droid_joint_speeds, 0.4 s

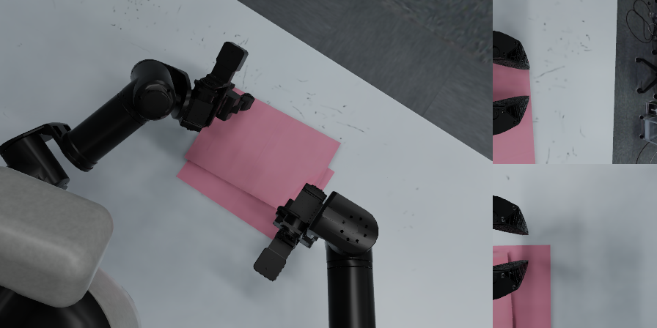R joints -38 -45 48 -93 40 -57 87, 372 -223 28, 0 -1 -100, -2 100 -1, 35. L joints -29 1 -19 -84 54 63 55, 575 64 34, 58 1 -82, 2 -100 0, 36. Camera 170 -241 1215, 22 16 -96, 58 -82 0

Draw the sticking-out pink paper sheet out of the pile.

[-0.03, -0.03, 0.07, 0.02, 0.05, 0.01, -0.11, 0.62, -0.06, 0.15, -0.22, 0.07, 0.27, -0.22, 0.11, 0.62]
